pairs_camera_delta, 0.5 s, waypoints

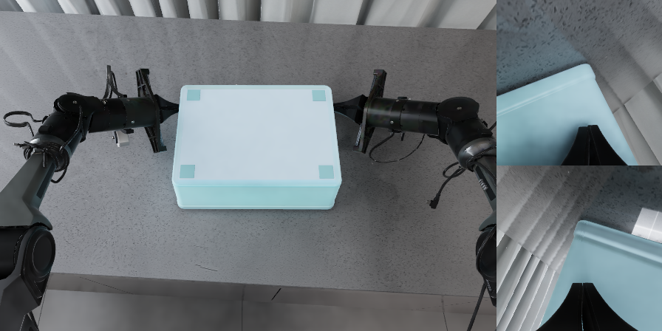R 186 -119 740, -72 -20 66, -25 97 1, 0. L -150 -117 742, 66 -18 73, -21 -98 -5, 0. Camera 686, 0 -42 -91

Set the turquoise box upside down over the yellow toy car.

R: position x=-25 y=+6 z=-9 rotation rx=-0.7 ry=-2.0 rz=-2.8 | L: position x=+26 y=+6 z=-8 rotation rx=-1.8 ry=+4.4 rz=+1.3
